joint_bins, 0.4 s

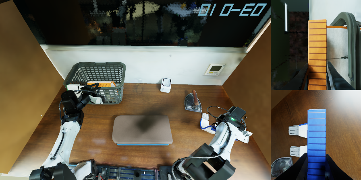R joints -50 78 63 -48 14 71, 187 -527 178, 13 -51 -85, -81 44 -38, 27. L joints 10 69 52 13 37 91, 398 218 355, 89 -45 -5, -6 0 -100, 27. Camera -63 -19 862, 65 2 -76, 1 -100 -2

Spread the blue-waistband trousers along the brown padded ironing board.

123 122 152 128 111 129 0 133 107 97 137 133 128 0
